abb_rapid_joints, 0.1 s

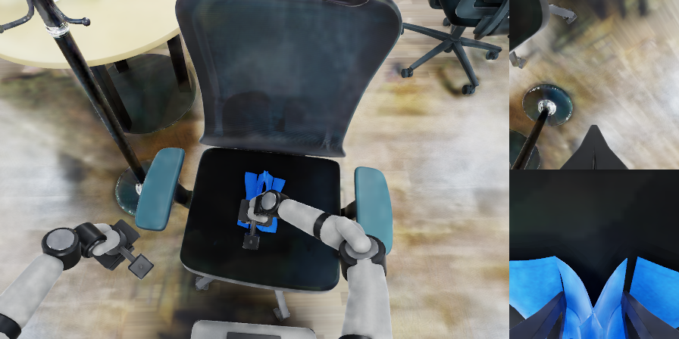R joints -67 9 -89 -66 -40 -20 -53, 470 14 14, 19 -5 -98, 11 99 -3, 41. L joints -73 103 -78 -123 -13 -22 -65, 277 338 203, 1 0 -100, -83 56 -1, 0. Camera 44 7 1123, 48 2 -88, 7 -100 1
T_ROB_R: MoveAbsJ [-67.0,9.1,-88.9,-66.3,-39.8,-19.6,-53.2], vmax, fine, tool0;
T_ROB_R: g_MoveTo 40.7;
T_ROB_L: MoveAbsJ [-73.4,102.9,-77.7,-123.0,-12.9,-21.8,-65.5], vmax, fine, tool0;
T_ROB_L: g_MoveTo 0.0;

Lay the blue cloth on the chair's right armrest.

T_ROB_R: MoveAbsJ [-66.1,8.5,-88.8,-66.4,-39.5,-19.7,-52.9], vmax, fine, tool0;
T_ROB_R: g_MoveTo 29.7;
